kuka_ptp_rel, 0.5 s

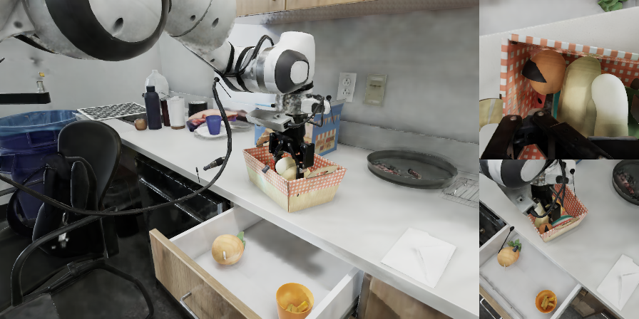R joints 4 46 3 -69 -3 115 18, 748 75 272, -2 0 -100, 19 98 0, 80. Camera 170 -347 589, 64 68 -36, 72 -69 -1

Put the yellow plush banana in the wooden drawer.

PTP_REL {A1 0.05, A2 0.03, A3 -0.03, A4 0.10, A5 -0.12, A6 -0.09, A7 -0.01}
GRIP(24.5)
